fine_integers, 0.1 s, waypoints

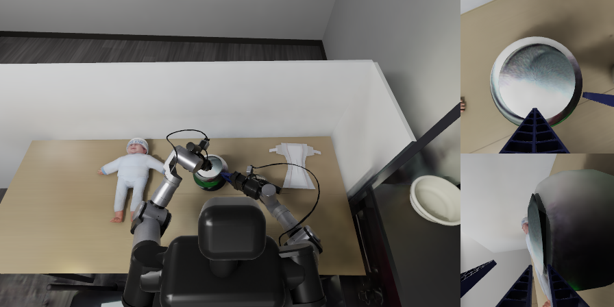R 511 10 153, 63 75 -22, -14 -18 -97, 19. L 533 98 220, 46 -20 -87, -41 -91 0, 0. Camera -93 -20 1284, 54 -1 -84, -2 -100 0
51116,960,15325,-17171,6201,-5018,1885,53321,9825,22008,28748,-6103,7658,0

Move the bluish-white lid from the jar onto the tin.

50548,322,15146,-17163,6273,-5000,1976,53310,9808,21985,28728,-6022,7836,0
